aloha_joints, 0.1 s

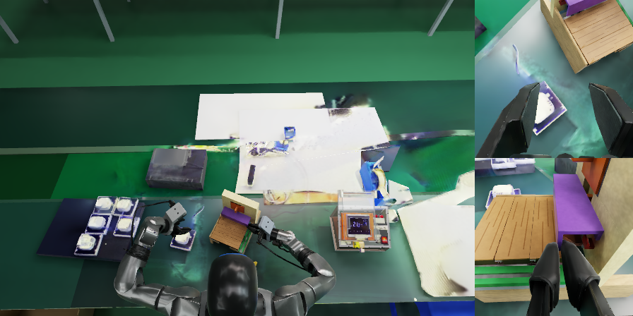R joints -42 -55 56 11 51 -12 29, 313 -48 100, 41 87 -28, 90 -43 0, 4. L joints -44 84 -22 -6 -52 51 -52, 291 192 186, 33 -54 -77, -79 -60 8, 45. Camera -97 -6 1178, 57 0 -82, -1 -100 -1
[-0.767, 1.467, -0.382, -0.112, -0.900, 0.894, -0.910, 0.55, -0.732, -0.955, 0.981, 0.190, 0.894, -0.208, 0.510, 0.05]

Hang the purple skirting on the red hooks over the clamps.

[-0.767, 1.467, -0.382, -0.112, -0.900, 0.894, -0.910, 0.56, -0.732, -0.955, 0.981, 0.194, 0.894, -0.210, 0.514, 0.00]
